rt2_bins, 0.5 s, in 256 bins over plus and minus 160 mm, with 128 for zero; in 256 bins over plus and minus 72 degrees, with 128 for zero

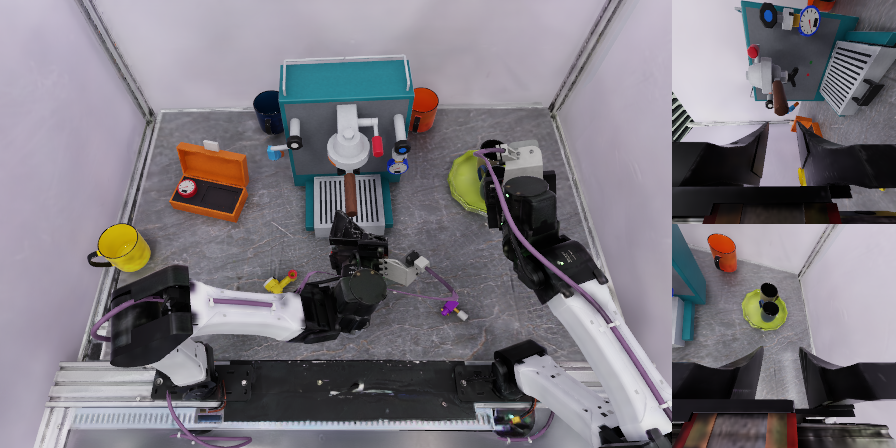R 280 -304 256, 88 -26 -40, -12 -93 35, 57. L 245 16 229, 99 -12 -10, -11 -8 -99, 42. Camera -162 11 952, 49 3 -87, 1 -100 -2

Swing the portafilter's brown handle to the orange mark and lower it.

0 129 128 129 128 128 128 81 133 123 128 132 124 134 132
